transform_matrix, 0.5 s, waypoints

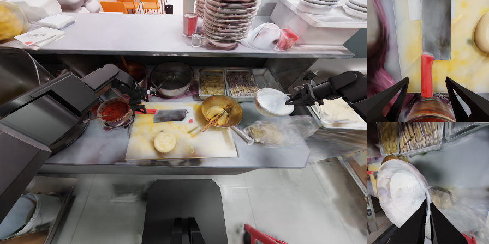R 566 -469 184, 22 41 -89, -1 -91 -42, 6. L 623 226 82, 0 -28 -96, -100 -1 0, 78. Base. Camera 219 25 596, 51 -1 -86, 0 -100 1
right matrix: 0.976 -0.006 0.217 0.566 -0.096 -0.909 0.406 -0.469 0.195 -0.417 -0.888 0.184; gripper: 0.006
left matrix: 0.011 -1.000 0.000 0.623 -0.961 -0.011 -0.278 0.226 0.278 0.004 -0.961 0.082; gripper: 0.078
base: 0.000 0.000 0.000

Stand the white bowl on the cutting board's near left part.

right matrix: 0.975 0.005 0.223 0.566 -0.087 -0.912 0.401 -0.471 0.205 -0.410 -0.889 0.190; gripper: 0.000
left matrix: 0.010 -1.000 0.007 0.625 -0.958 -0.012 -0.286 0.224 0.286 -0.004 -0.958 0.091; gripper: 0.080
